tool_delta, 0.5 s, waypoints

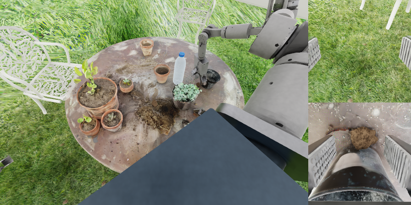R 314 718 686, 21 98 5, -31 2 95, 54. L -719 736 161, -45 68 58, 80 1 60, 81. Base. Head -36 54. Camera 777, 1 82 57, 100 -1 0

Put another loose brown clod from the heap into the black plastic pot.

R501508525499494500502 L500500500 B500500500 E500499
